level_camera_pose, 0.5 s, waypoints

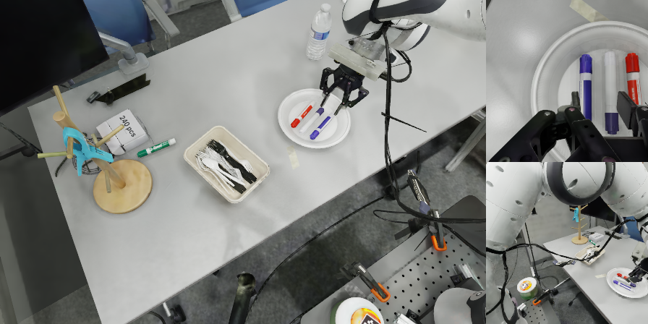R 252 739 550, -33 87 -37, -77 -2 64, 44. Camera 827, 0 89 45, 100 0 0
R563685388467587463423498564044

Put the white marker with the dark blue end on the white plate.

R565670379468587462423500564060
